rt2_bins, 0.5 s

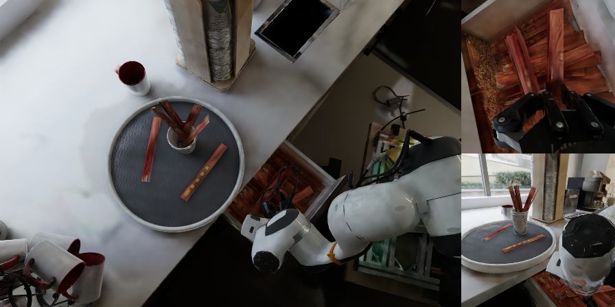R 397 129 -80, -5 -49 -87, -65 68 -34, 17. Camera 524 262 1131, 6 -23 -97, -97 -26 0

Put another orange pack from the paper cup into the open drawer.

0 128 128 128 128 128 128 132
